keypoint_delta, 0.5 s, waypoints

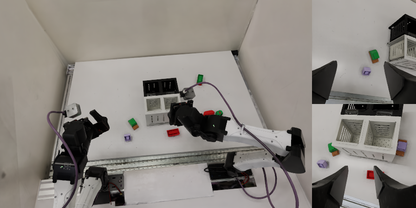R 65 746 419, -37 46 81, 93 22 30, 45. L -270 714 358, -10 41 91, 90 -34 25, 86. Camera 966, -2 85 53, 100 2 0

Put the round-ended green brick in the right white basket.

R335543546481513470463489496
